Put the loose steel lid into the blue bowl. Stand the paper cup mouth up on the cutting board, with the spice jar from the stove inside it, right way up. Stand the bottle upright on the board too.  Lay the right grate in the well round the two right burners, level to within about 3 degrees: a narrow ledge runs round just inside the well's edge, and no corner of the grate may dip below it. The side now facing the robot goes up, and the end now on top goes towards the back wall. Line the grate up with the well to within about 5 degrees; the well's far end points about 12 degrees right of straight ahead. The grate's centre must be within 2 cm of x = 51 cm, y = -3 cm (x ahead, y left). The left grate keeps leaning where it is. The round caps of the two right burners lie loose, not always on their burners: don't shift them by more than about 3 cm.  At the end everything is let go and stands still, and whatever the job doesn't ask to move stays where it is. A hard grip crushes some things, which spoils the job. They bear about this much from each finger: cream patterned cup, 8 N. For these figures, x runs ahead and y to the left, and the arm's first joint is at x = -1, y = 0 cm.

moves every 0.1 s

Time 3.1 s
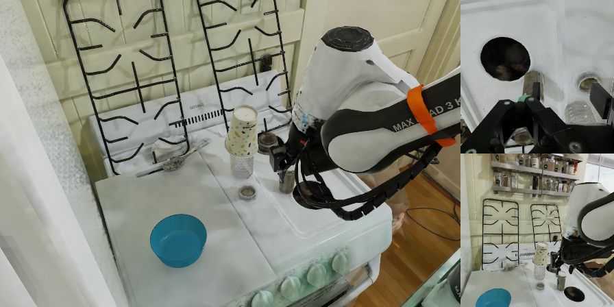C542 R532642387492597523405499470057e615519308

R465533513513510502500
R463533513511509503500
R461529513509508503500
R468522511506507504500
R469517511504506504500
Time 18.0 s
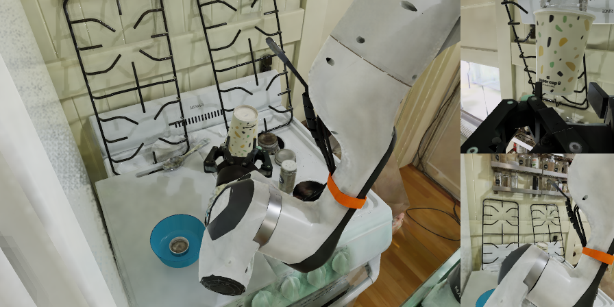C542 R505627400512504599401500512053e572531344

hold
hold
R500498500
hold
R501498504506500500534
R502498508511499501534
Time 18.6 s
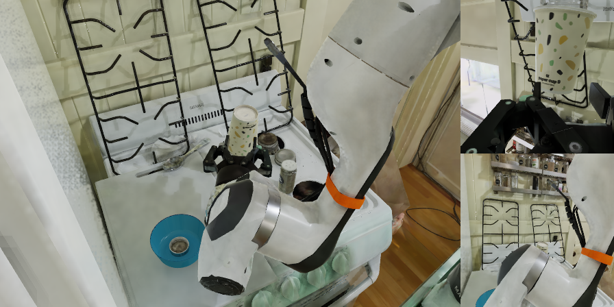C542 R505625401512501599401501512060e571532344

R502500512513499502532
R503505513512500503522
R503507517510500504514
R502506520509500504505
R503505527506500504500
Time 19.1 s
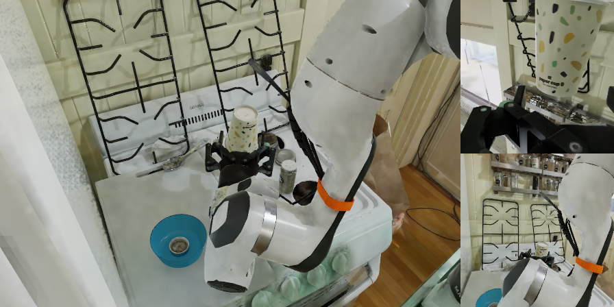C542 R506625407511486598401500511087e567537348

R504505530504500504500
R504504529502500504500
R503504520500500504500
R503505517499499504500
R502506516498499504500e506501513
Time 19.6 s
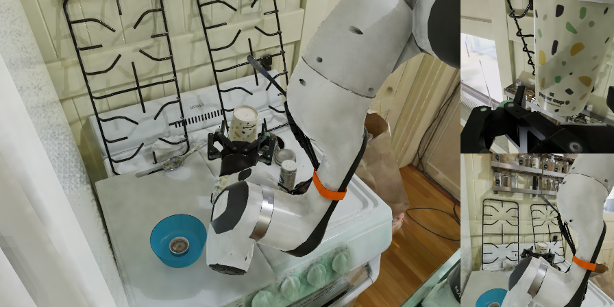C542 R507624416512482598401499512087e566539351

R502507516497499504500e507501514
R503509516497499503500
R502509514497499503500
R501509512496499503500
R500509510496499503500
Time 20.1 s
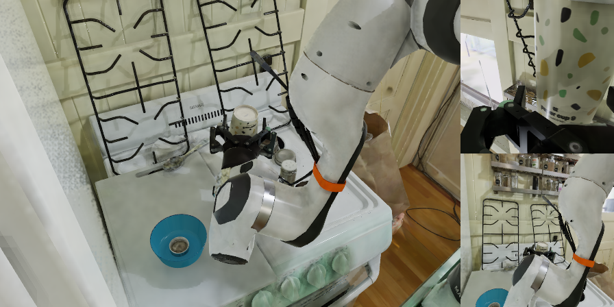C542 R508624421512481597401498512087e567539354

R500509511496499503500
R500509509496498503500
R500509507496498502500
R500509505496498502500e505501509
R500509503496499502500e504501508
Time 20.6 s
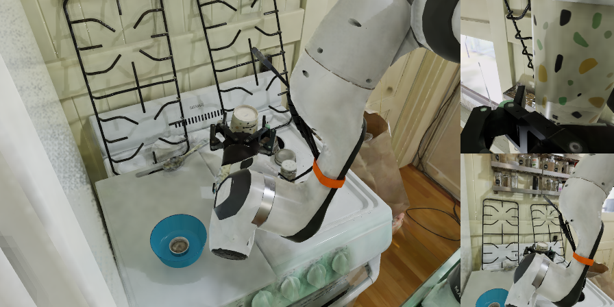C542 R508624423512481597401498512087e568539355

R500509502496499502500
R500508501497499502500
R500507501497499502500
R500505501
R501503501
